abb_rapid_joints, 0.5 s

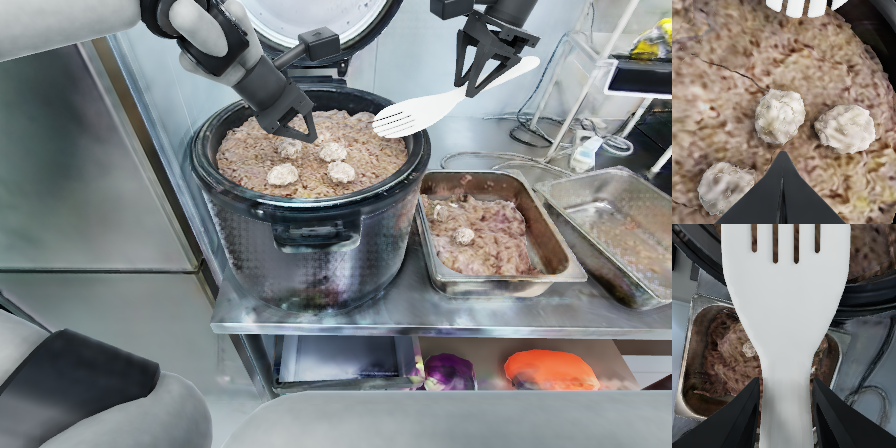R joints -90 35 -67 -63 21 5 -88, 577 -143 356, -5 28 -96, 97 24 2, 33. L joints 38 135 83 -116 99 46 -38, 506 98 310, 23 -53 -82, -91 -41 0, 0. Torso joints 646. Base. Camera 65 61 571, 70 0 -71, 0 -100 0
T_ROB_R: MoveAbsJ [-90.4,35.5,-67.3,-63.3,20.7,4.8,-88.3], vmax, fine, tool0;
T_ROB_R: g_MoveTo 32.8;
T_ROB_L: MoveAbsJ [37.7,135.1,83.0,-116.0,99.4,46.3,-37.7], vmax, fine, tool0;
T_ROB_L: g_MoveTo 0.0;
Set_torso [645.5];
Set_base [0.0,0.0,0.0];

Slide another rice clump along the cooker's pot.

T_ROB_R: MoveAbsJ [-91.6,30.2,-67.8,-60.0,19.5,4.0,-89.1], vmax, fine, tool0;
T_ROB_R: g_MoveTo 21.9;
